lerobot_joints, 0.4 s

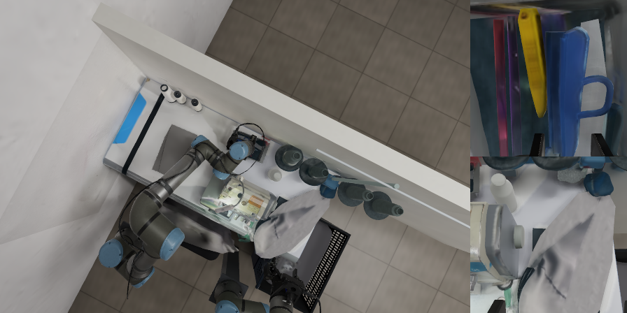R joints -74 -54 -112 -77 83 15, 374 -368 574, 48 -1 -88, -1 -100 1, 88. L joints -104 -137 -70 -47 85 254, 764 -50 211, 25 -13 -96, 97 3 25, 38. Camera 621 -26 1615, 4 2 -100, 46 -89 0
{"right_j1.pos": -73.6, "right_j2.pos": -54.4, "right_j3.pos": -112.2, "right_j4.pos": -77.3, "right_j5.pos": 82.9, "right_j6.pos": 15.2, "right_grip.pos": 100, "left_j1.pos": -104.2, "left_j2.pos": -137.0, "left_j3.pos": -70.2, "left_j4.pos": -47.1, "left_j5.pos": 84.5, "left_j6.pos": 254.4, "left_grip.pos": 44}

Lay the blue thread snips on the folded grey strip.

{"right_j1.pos": -73.6, "right_j2.pos": -54.4, "right_j3.pos": -112.2, "right_j4.pos": -77.3, "right_j5.pos": 82.9, "right_j6.pos": 15.2, "right_grip.pos": 100, "left_j1.pos": -104.2, "left_j2.pos": -136.5, "left_j3.pos": -70.3, "left_j4.pos": -47.4, "left_j5.pos": 84.7, "left_j6.pos": 253.9, "left_grip.pos": 0}
